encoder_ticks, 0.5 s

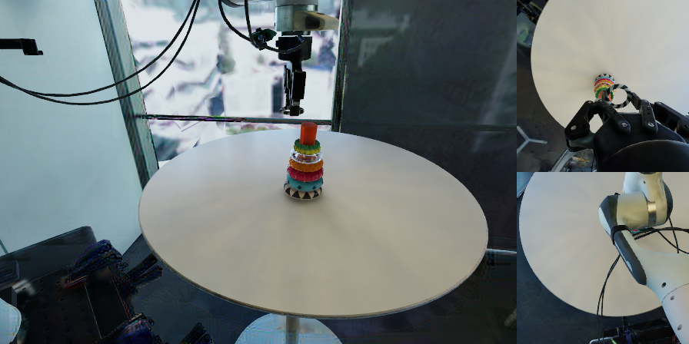R joints 5 24 -3 -93 2 117 37, 672 30 223, -1 1 -100, 57 82 1, 62. Camera 190 -439 394, 55 70 -46, 78 -63 -2
2107,2327,2008,993,2073,3381,2466,62

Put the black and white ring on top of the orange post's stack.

2057,2371,2007,1047,2093,3364,2411,42
